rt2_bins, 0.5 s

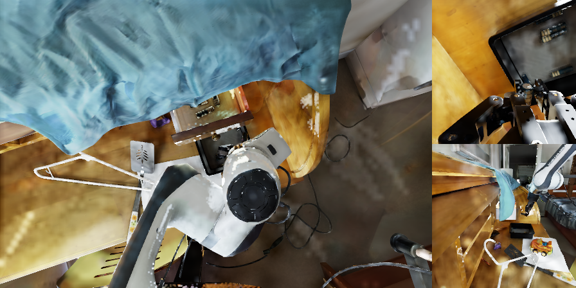R 596 -202 147, 27 -9 -96, 13 99 -6, 13. Camera 544 -123 773, 10 0 -99, 0 -100 0

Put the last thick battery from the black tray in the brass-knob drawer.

0 143 144 189 131 111 156 254
